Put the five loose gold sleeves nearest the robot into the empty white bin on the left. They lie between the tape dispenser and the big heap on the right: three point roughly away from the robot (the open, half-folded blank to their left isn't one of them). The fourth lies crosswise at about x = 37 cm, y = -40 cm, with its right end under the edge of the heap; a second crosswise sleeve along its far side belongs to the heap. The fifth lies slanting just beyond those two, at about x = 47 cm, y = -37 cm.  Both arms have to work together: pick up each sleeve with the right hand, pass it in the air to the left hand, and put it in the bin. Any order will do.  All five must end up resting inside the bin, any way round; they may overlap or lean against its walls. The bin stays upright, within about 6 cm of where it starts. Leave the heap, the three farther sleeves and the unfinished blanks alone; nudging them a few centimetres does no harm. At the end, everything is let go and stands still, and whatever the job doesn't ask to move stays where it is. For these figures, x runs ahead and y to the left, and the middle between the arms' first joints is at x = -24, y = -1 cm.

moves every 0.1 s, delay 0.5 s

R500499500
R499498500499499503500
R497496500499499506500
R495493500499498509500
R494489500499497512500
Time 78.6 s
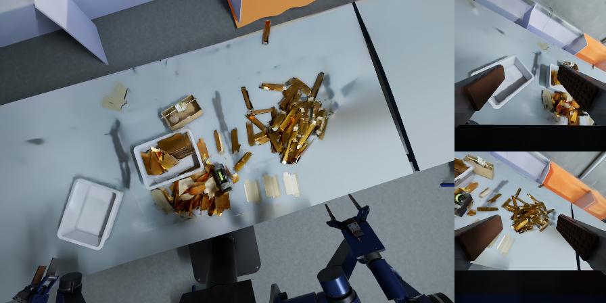C585 R597684226482562576579463549076 L347684171483563576581465547075

R494486500498497514500
R492482500498495516500
R492479499498494518500
R493475497498493520500
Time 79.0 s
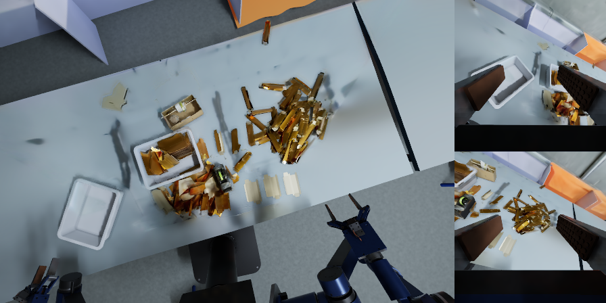C585 R596683226478562576580467550076 L347684171483563576581465547075

R494471496498492523500
R496467494497491525500
R499463491497490526500
R503459489497488527500
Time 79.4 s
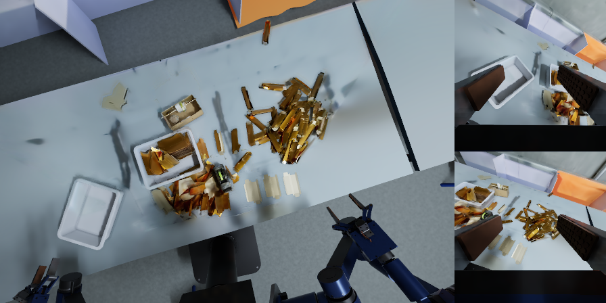C585 R593676226460557572582486556076 L347684171483563576581465547075

R508455487497486529500
R515454485496485530500
R522452483497483531500
R531452481497481532500
